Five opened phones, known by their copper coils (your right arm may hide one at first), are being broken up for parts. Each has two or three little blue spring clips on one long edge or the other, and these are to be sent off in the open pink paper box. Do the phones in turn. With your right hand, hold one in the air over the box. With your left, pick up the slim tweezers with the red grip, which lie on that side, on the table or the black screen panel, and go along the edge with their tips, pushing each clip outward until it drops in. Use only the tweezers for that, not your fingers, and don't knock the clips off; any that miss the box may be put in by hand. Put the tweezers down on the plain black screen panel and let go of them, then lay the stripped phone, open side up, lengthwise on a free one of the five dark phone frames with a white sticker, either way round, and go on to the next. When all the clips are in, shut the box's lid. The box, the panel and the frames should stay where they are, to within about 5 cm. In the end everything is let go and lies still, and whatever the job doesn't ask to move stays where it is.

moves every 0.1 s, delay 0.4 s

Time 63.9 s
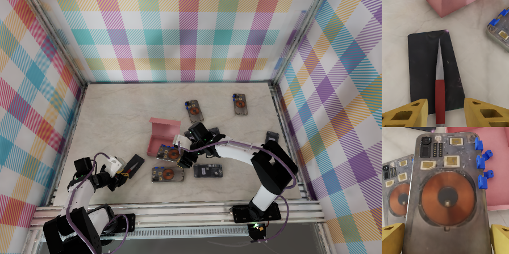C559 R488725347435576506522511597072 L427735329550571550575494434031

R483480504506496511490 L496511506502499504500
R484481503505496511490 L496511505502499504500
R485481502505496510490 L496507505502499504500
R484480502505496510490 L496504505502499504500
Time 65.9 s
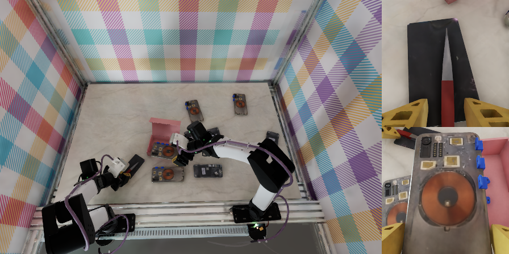C559 R483722349427568507516507598072 L426741332546572552576498435031

L501500500500501500469
L501500500500501500469
L500500500500500500487
L500499500500500500492
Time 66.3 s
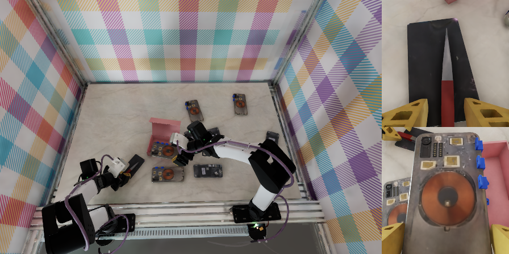C559 R482721349427568507516507598072 L426741332546572552576498435031

L500499500500500500492
L500500500500500500492
hold
hold
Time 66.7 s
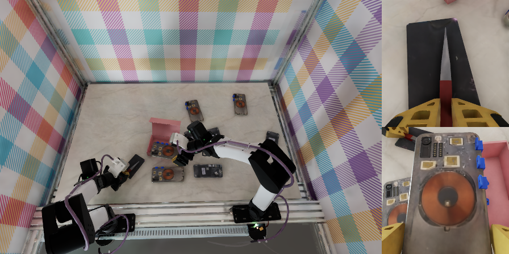C559 R482721349427568507516507598072 L426741332546572552576498435009

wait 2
R500503501 L500494500502500499492
R500505501 L500488500505500498492
R500507501 L500475500507503500492
R500510501 L502464500509507502492
R500512501 L502456500504512506492
R501514500 L501450501500516510492
R502515500 L501464498497513508492
R503517499 L502470494493514511492
R503518498 L503473491489515513492
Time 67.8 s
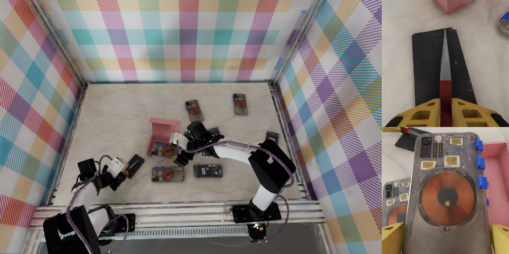C559 R482721349426567508516507598072 L426733332545570556573506432009

R504518497498500498490 L505467500488517516492
R504518497498500497490 L505465506489517518492
R504519497497500497490 L509471508488517519492
R504517497497500497490 L510475508487516519492
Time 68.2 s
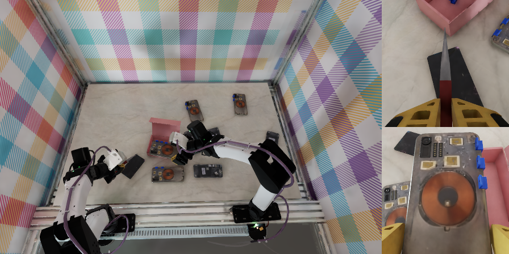C559 R482720350425566509516505599072 L426721335546574550564512424009

R503513498 L512476511488516519492
R502506499 L513476514490515519492
L508483509493511515492
L511492506494510514492
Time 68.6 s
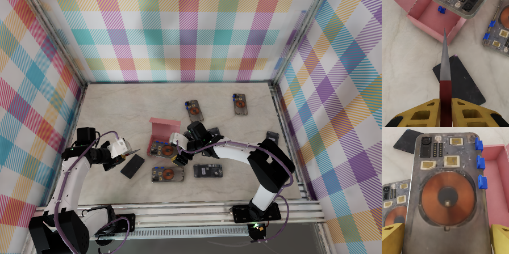C559 R482722349426567508516506599072 L430709341541584536545515412009

L513500503494509513492
L517502506495509512492
L513501507496506510492
L506503505498502507492
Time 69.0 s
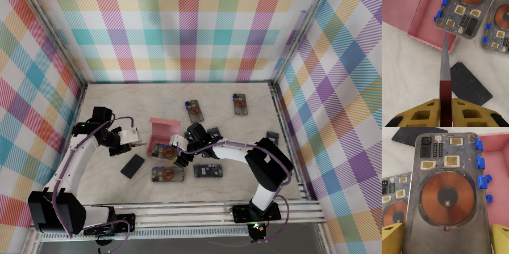C559 R483725349427568507516507598072 L436702348533591524528515405009

L502505502498500505492
L501507501499499504492
L501509502499499503492
L501511501499499503492
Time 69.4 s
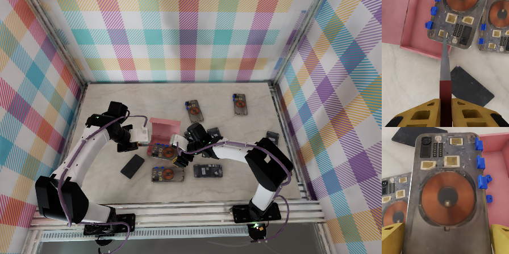C559 R483725349427568507516507598072 L443703350526595517515513402009

L501512501499499503492
L501512502499499503492
L501511504
L500508504
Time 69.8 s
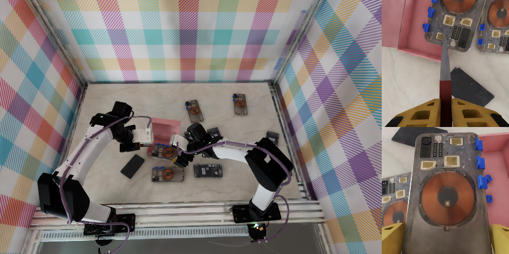C559 R483725349427568507516507598072 L445705350524596516514512402009

L499506503
L498504502
L498504502
L497504501
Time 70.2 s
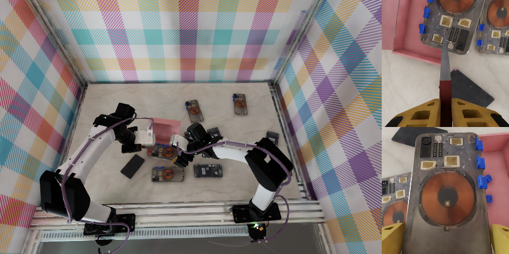C559 R483725349427568507516507598072 L446707350523596515513512402009

L497504501
L498504501
L498503501
hold
hold
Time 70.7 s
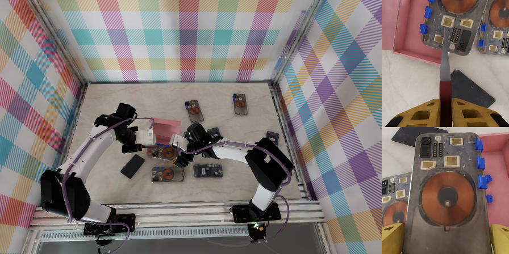C559 R483725349427568507516507598072 L446708350523596515514512402009

hold
hold
L500505503
L500510506
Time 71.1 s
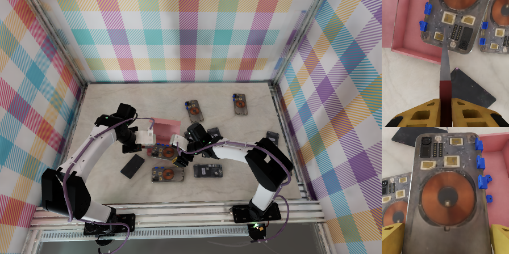C559 R483725349427568507516507598072 L445708350521597515514512402009

L500510506
L500509508
L500506509
L500505509
L501505509
L501504509500501499492
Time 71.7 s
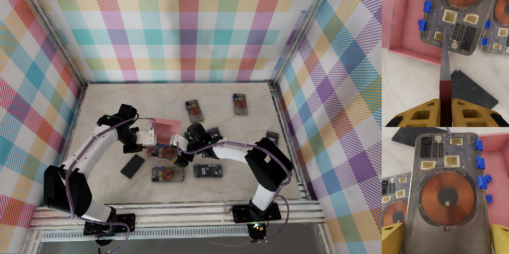C559 R483725349427568507516507598072 L445711351521597514514511402009

L501504510
L500502509
R499498500 L500499508
R498496500 L500496507
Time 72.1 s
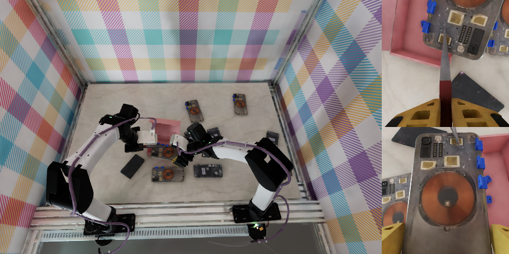C559 R483725349427568507516507598072 L446714353521597514514511402009

R497495500 L500495507
R497495500 L499495507
R497496500 L499495507
R498496500 L499496506
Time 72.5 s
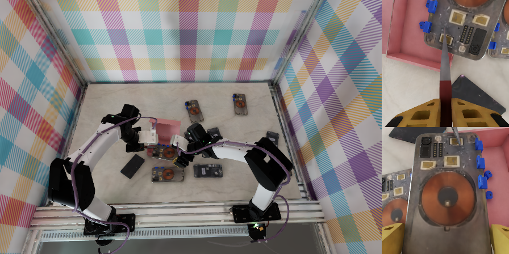C559 R483726349428570507517508598072 L446715353522597512514509401009

R498496500 L499496504
R498497500 L499497502
R499498499
hold
hold
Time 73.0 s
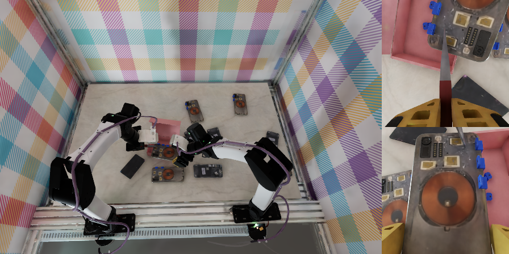C559 R483725349428569507517507598072 L446715355522597513514510401009

hold
L500500503
L500501506
L501502508
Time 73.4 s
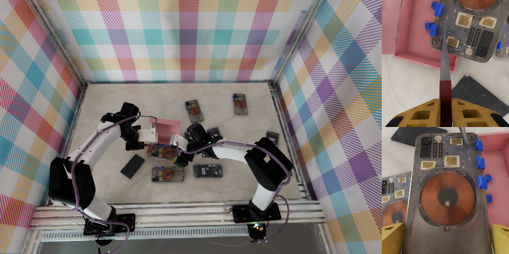C559 R482725349427568507516508598072 L446714355522597514513511401009

L501503509
L501503510
L501503511
L501502511
L502501510
L502500509
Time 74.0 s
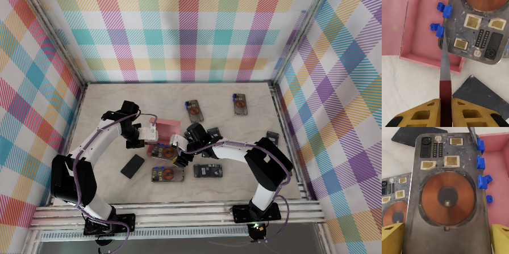C559 R482725349427568507516508598072 L446714358522596514513511401009

L502500508
L502501507
L502501507
L501501504
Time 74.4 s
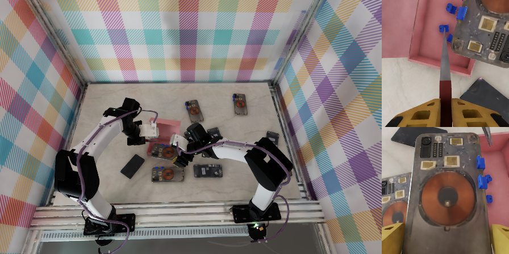C559 R482725349427568507516508598072 L447715363522596514513512402009

hold
L500501498
L500501498
L500501498
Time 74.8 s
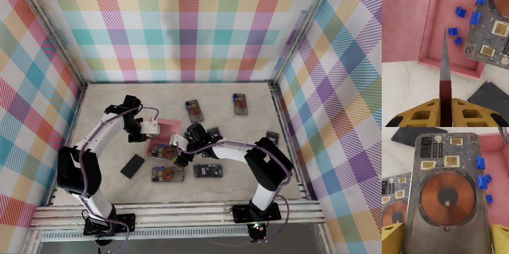C559 R482725349427568507516508598072 L448714365522596515513512402009

L500501498
L500501498
L500501498
L500500498
L500500498
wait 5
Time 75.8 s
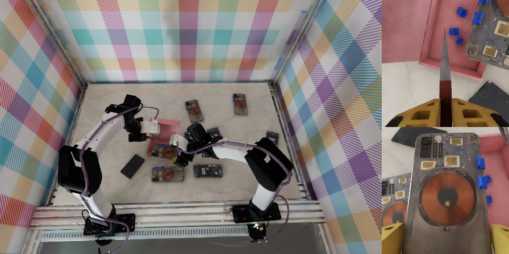C559 R482725349427568507516508598072 L448715365522596515513512402009

L500490499
L498480499
L500476490
L501477479
L503484464
L504485456
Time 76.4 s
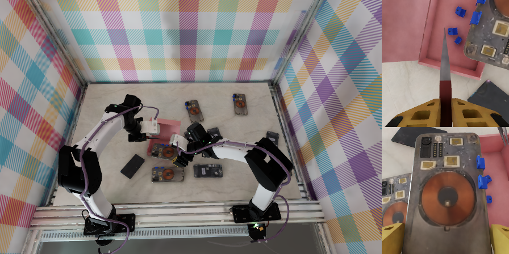C559 R482725349427568507516508598072 L448713366522596514513512402009

L505490462
L505498469
L505505475
L504513483
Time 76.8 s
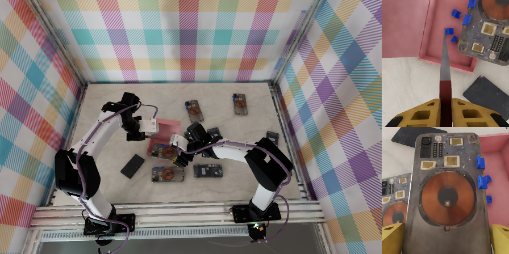C559 R482725349427568507516508598072 L447708362522596514513511402009

L504512494503498500492
L502507503505498499492
L503506508506498499492
L503505509505498499492
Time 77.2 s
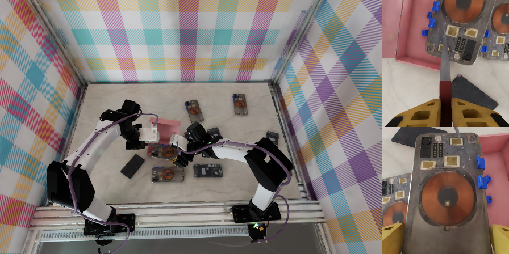C559 R482725349427568507516508598072 L449709351522597511512508401009

L503506510504498499492
L502507507503498500492
L502508507502498500492
L502509508
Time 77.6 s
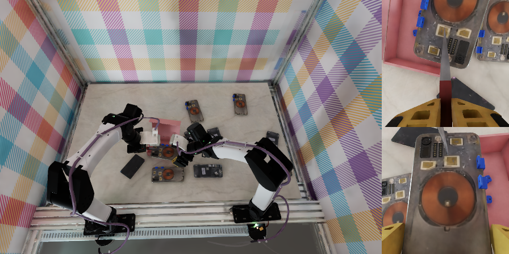C559 R482725349427568507516508598072 L450711351523597511512509401009

L502510509
L502509509
L502505508503498500492
L501503507503498500492
